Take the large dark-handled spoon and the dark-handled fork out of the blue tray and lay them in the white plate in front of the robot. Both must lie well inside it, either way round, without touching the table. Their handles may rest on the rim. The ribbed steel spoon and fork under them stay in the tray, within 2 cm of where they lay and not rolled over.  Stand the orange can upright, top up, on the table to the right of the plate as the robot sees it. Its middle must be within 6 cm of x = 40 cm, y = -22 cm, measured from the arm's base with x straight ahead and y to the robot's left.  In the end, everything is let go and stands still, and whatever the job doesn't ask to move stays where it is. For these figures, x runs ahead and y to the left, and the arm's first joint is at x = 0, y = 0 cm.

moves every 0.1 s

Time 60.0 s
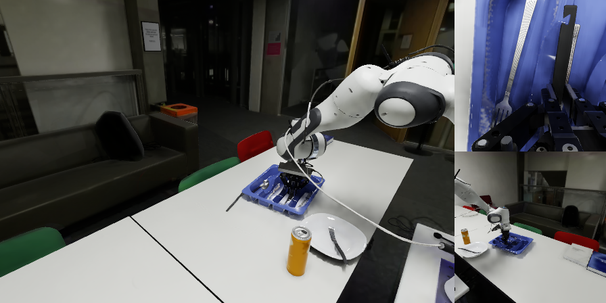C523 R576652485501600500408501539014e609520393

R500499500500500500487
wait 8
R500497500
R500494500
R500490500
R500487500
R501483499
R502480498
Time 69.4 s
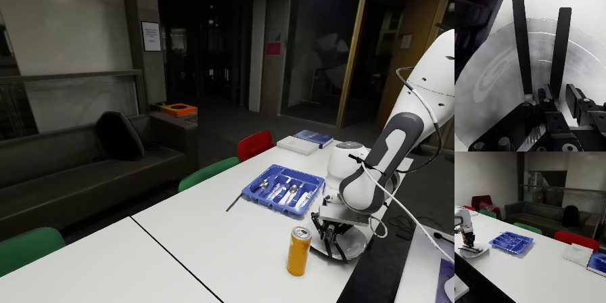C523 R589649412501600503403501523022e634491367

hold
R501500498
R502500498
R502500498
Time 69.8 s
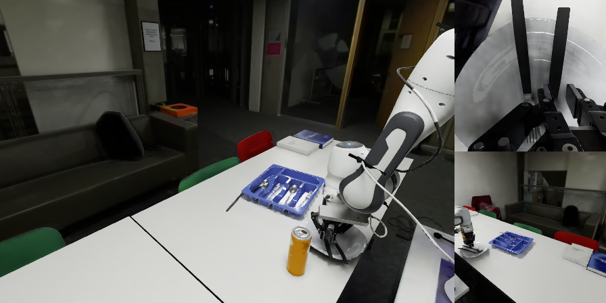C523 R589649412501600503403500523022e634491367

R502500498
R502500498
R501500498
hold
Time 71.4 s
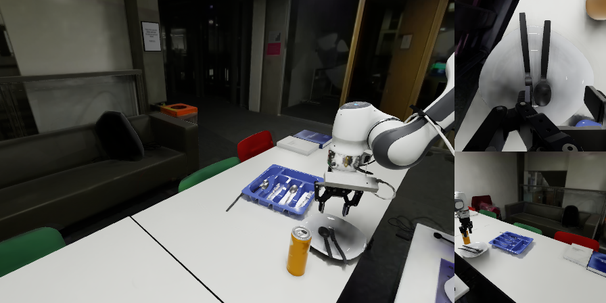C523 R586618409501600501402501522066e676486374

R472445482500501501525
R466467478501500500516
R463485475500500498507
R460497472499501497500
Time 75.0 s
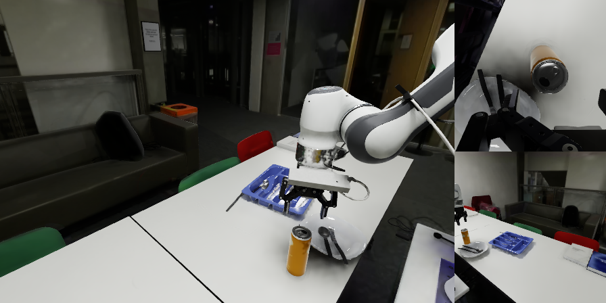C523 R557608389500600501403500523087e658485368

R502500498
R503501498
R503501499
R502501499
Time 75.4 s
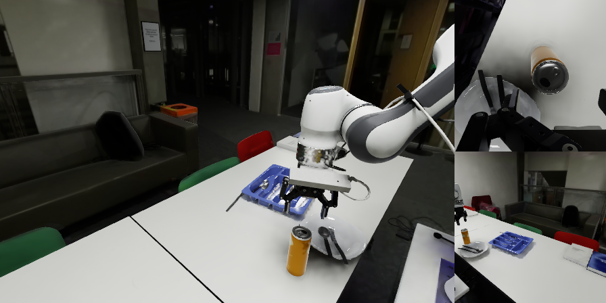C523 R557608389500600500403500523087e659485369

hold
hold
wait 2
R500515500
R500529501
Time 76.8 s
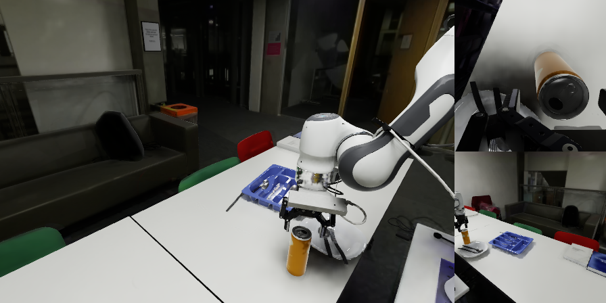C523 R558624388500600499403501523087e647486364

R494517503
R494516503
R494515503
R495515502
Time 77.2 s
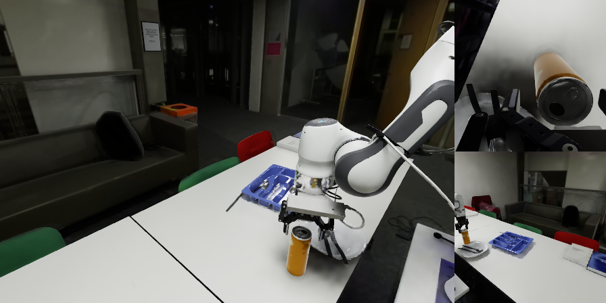C523 R558627389500600499403501523087e644487363

R495512502
R495509501
R495507501
R494506500
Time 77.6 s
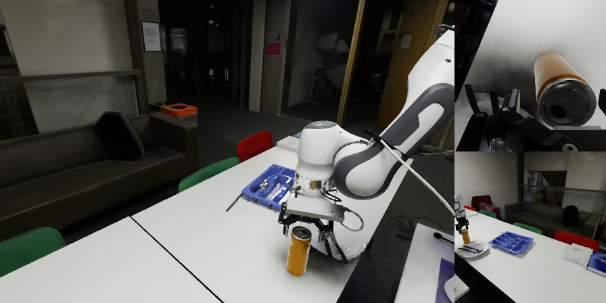C523 R558629389501600499403501523087e642487362

R494505500
R494505501
R495505501
R496504502
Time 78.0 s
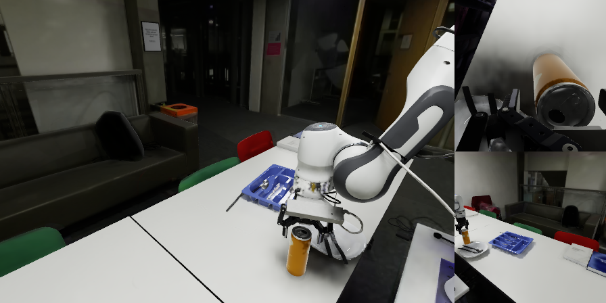C523 R558630388500600500403500523087e641488362

R497502503
R497500503
R498498502
R500498501
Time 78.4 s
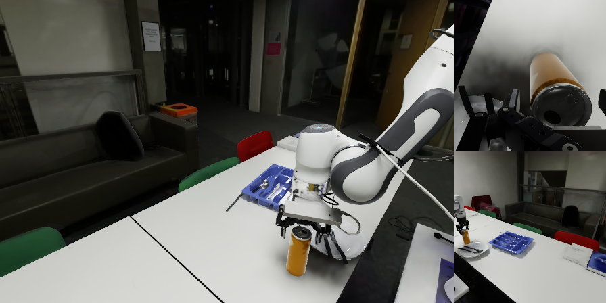C523 R557630389500600501403500523087e640488361

hold
R502499499
R502499499
R502499499
R502499499
R502499499
R502499499
R502499498
R502499498499500499460
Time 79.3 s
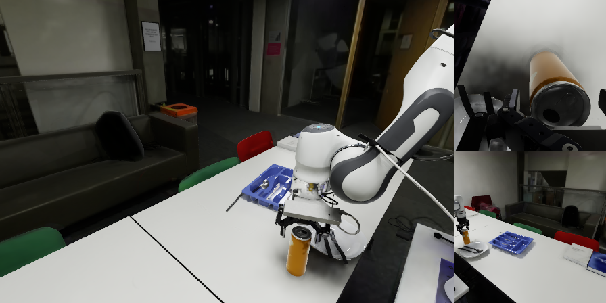C523 R556630389500600501403500523086e640488361

R502499499499500499460
R502499499499500499460
R501499499499500500460
R500499499500500500466
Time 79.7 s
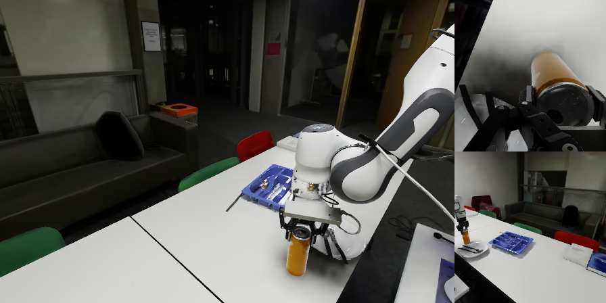C523 R557631389501600500403501522058e640488361

R500498499500500500472
R500499499500500500472
R500499499500500500472
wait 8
R500477500
R500454500
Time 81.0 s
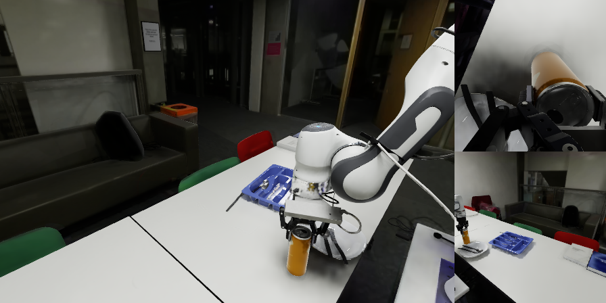C523 R557629389502600501402502522058e642488362

R500432502
R501419503
R515426516
R528438529
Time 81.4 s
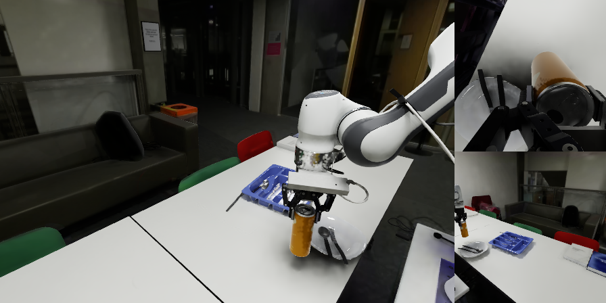C523 R558608390502600500402502521058e658485369

R537463539
R540482541
R539496538
R528502525
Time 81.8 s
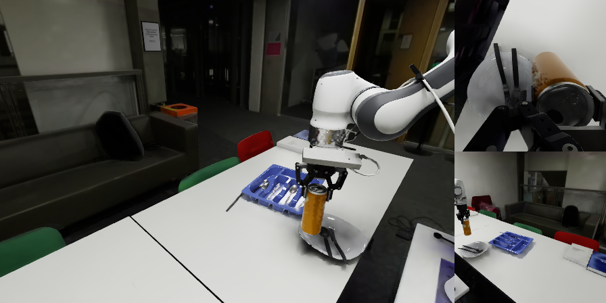C523 R569601402501600499403501524058e673485374

R526502524
R527501527e519502497
R531501533e521502496
R525500528
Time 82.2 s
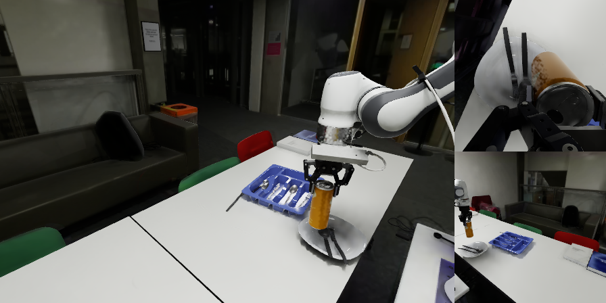C523 R577602409501600499403502524058e678486374

R526499529
R528499529
R532500534
R526500528
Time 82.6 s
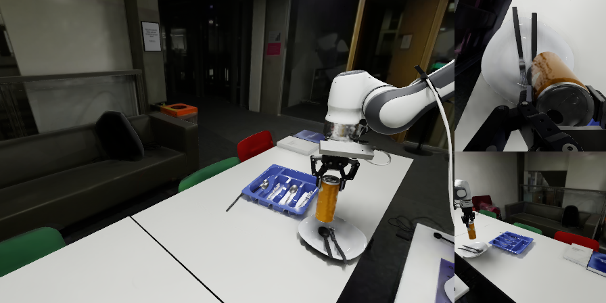C523 R585602418502600499403502524058e683487374

R527499529
R528499530
R532499535
R525500528
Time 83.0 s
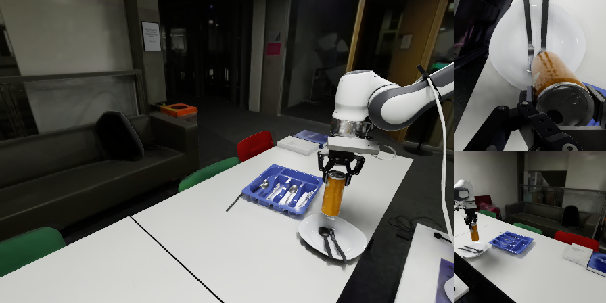C523 R593602426501600499403501524058e688488374

R526499529e509501494
R528499530
R532500535
R526500529
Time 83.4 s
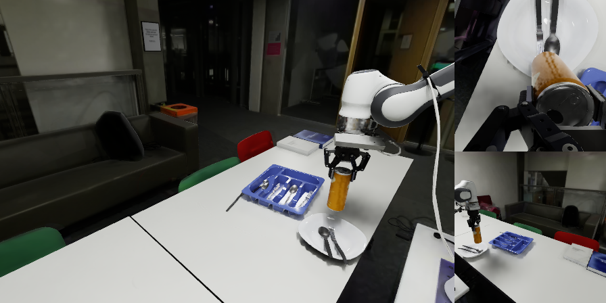C523 R601602433501600499403501524058e691489373

R526499531
R527498534
R531497539
R525496533
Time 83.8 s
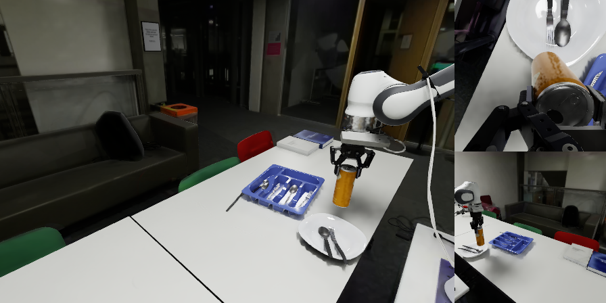C523 R608603441500600498403501524058e693489372

R527496535
R528496537
R533496541
R526496535e491497498
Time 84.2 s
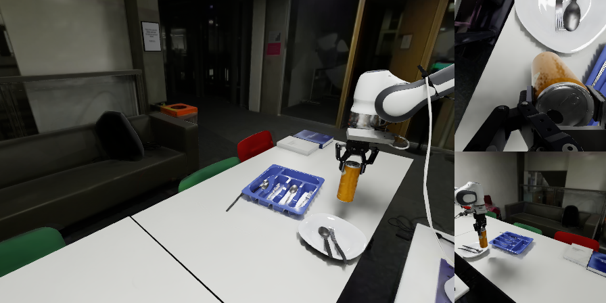C523 R616603449499600498403499523058e694490372

R528499537502499498490e486495500
R529502539502499498490
R533505543502499497490
R524504536503500498490
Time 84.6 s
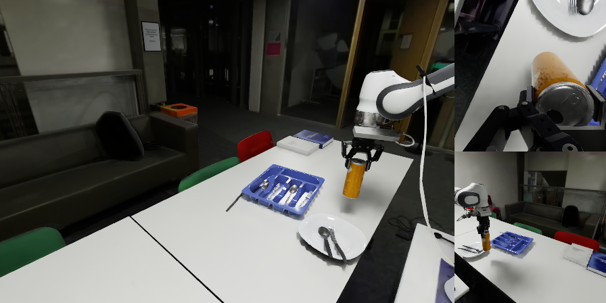C523 R625604456499600497403500523058e694490373

R517515531503500498490
R510527527503500499490
R508538526503499499490
R505543523504499498490
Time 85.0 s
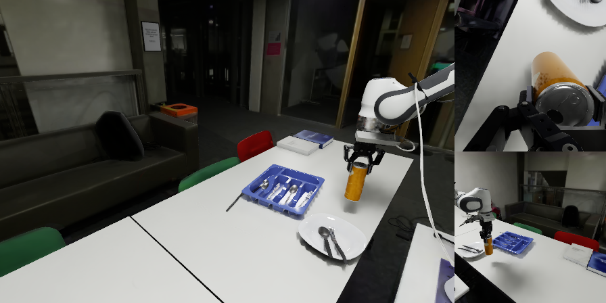C523 R629612460498600496403499523058e689489376

R503540520504500497490e429490514
R501534518505500496490e426491509
R502527519506500496490
R504520520507500496490
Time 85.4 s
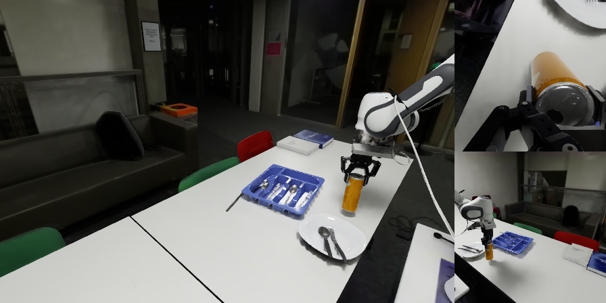C523 R628623459497600494403499523058e675487380

R505515521507499496490
R506508522508499496490e416501485
R504505521507499497490e422503484
R501501521507500499490e423504482
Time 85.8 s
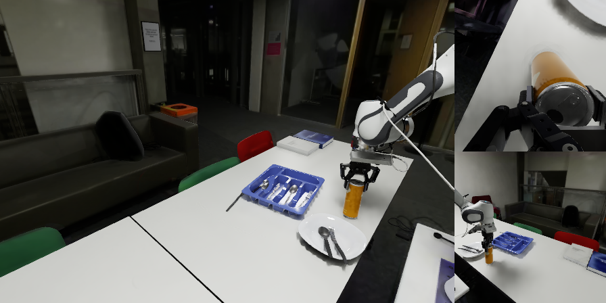C523 R630630458501600492403503522059e665487382

R499498523508500500490e422504479
R498495525509500500490e422504476
R498498521509500501490e424505476
R498498520509500502490e431505477
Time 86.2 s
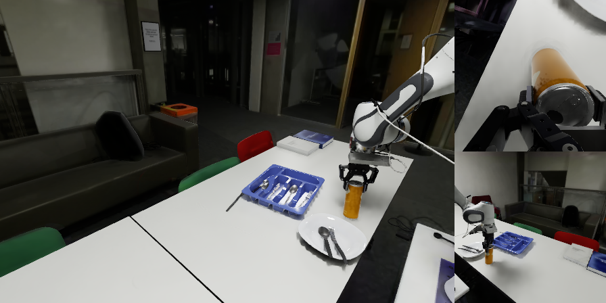C523 R630630460503600493403504522058e661488382

R499497520508500502490e436505479
R499497519508500503490e440505480
R498497518507500503490e443505480
R498497517507500503490e444505481
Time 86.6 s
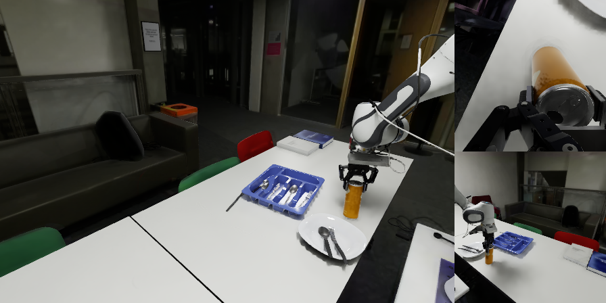C523 R630630460504600494403505522058e659488382

R498497517507500503490e445505481
R498497517507500504490e445505481
R498497517507500504490e445505481
R498497517507500503490e445505481
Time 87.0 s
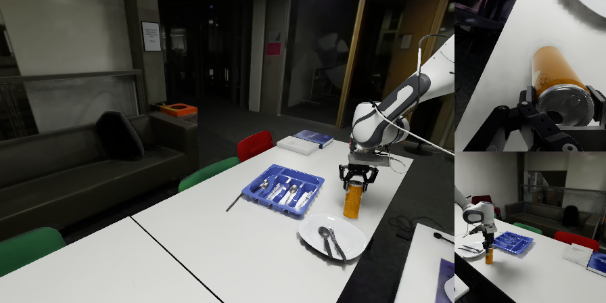C523 R630630460504600494403505522058e659488382

R498497517507500503490e445505481
R498497517507500503490e445505482
R498497517507500503490e445505482
R498497517507500503490e445505482
R498497517507500503529
R498497517507500503529
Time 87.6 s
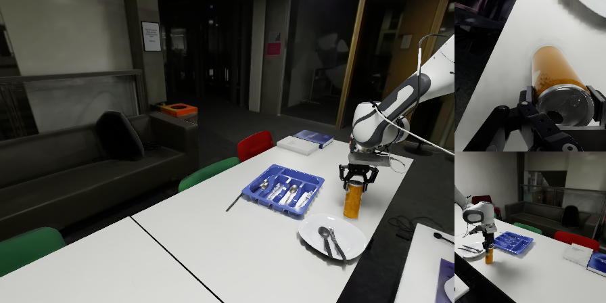C523 R630631460504600494403505522062e659488382

R498497517507500503529
R496494521507500503521
R494488523507500503512
R495485520506500502500
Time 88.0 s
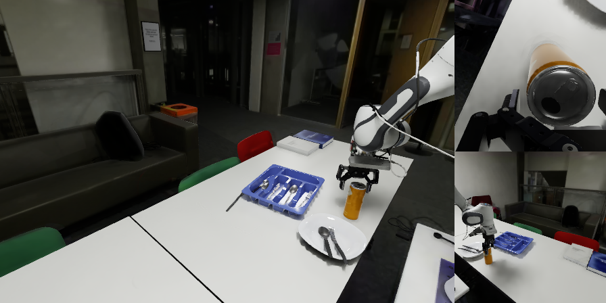C523 R630632462502600497403502522086e659488383

R497487515504500502500
R499490508
R501493503
R503496500
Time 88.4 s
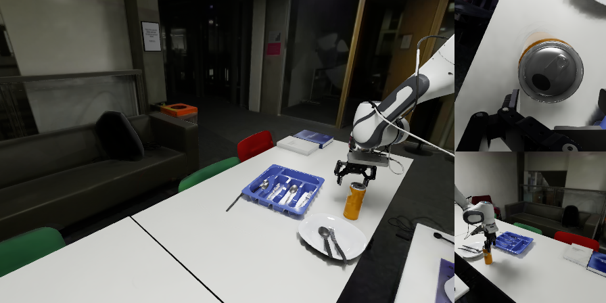C523 R629630465500600500402500522086e659488383

R503498498
R504500497
R504501497
R504479497
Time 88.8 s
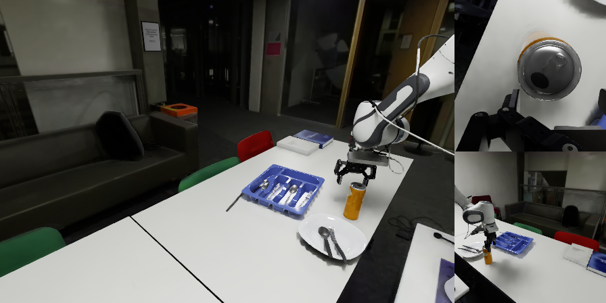C523 R628629465500600500402500522086e659487381

R504456497
R504435498
R503421499
R502439499e494493452
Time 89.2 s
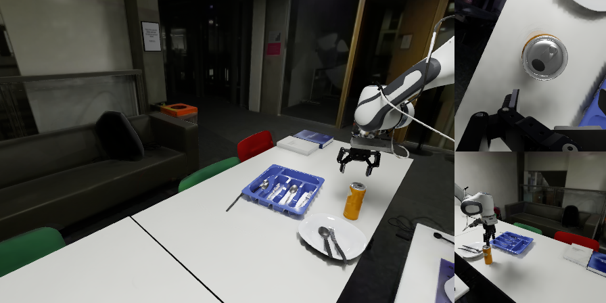C523 R629610466499600500403499523086e659485370

R502463498e493497470
R501487497
R497502496498498498500
R494507496498498498500
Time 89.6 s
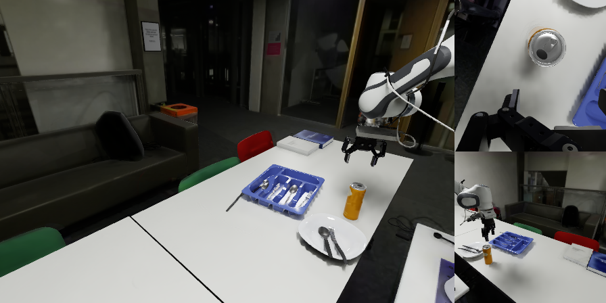C523 R631606466499600502403499524086e659484363

R493507496498498498500
R492505497
R493504498
R496502500
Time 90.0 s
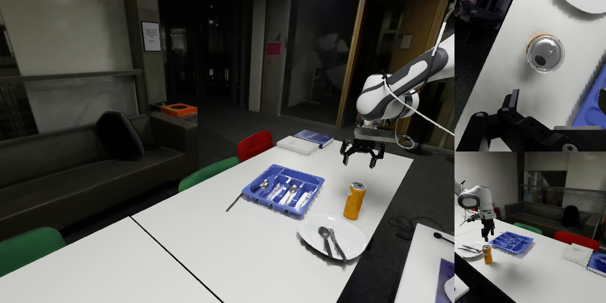C523 R630607464500600500403500522086e658484364

R498500502
R500499503
R500498503
R500499502
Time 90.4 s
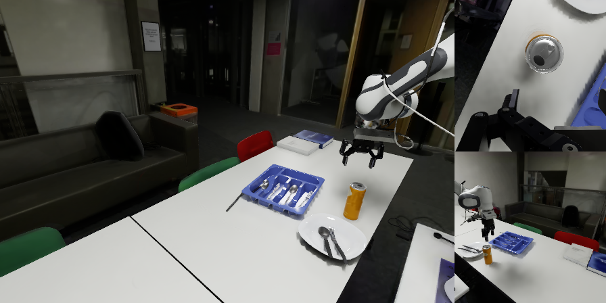C523 R629607465500600500403500522086e658484364

hold
hold
hold
hold
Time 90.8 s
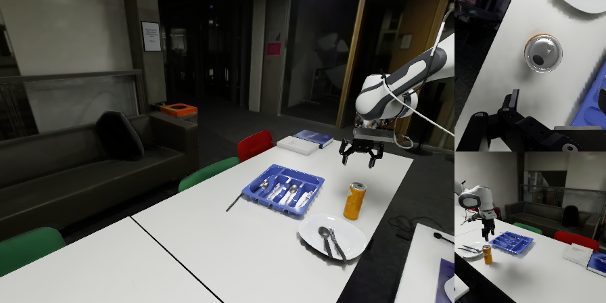C523 R629607465500600500403500523086e658484365

hold
hold
hold
hold
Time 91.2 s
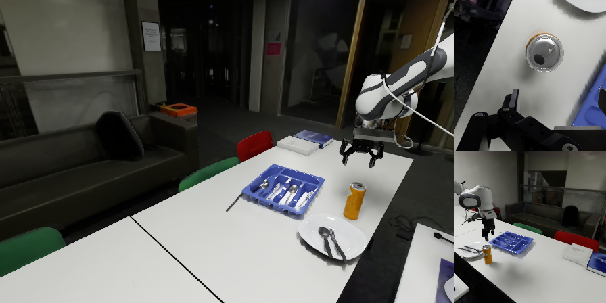C523 R629607465501600500403501523086e658484365

hold
hold
hold
hold
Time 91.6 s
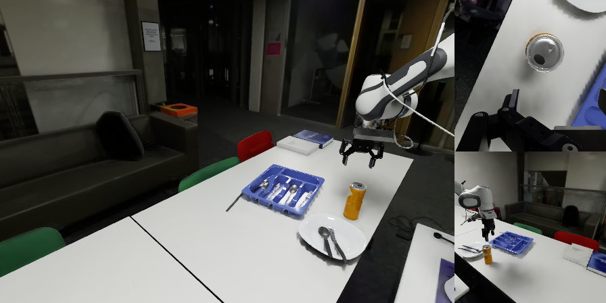C523 R630607465501600500403501523086e658484365

hold
hold
hold
hold
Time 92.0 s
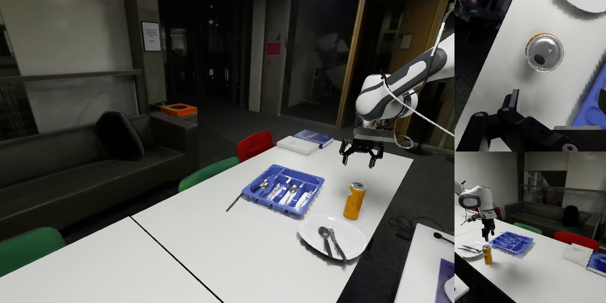C523 R630607465501600500403501523086e658484365

done
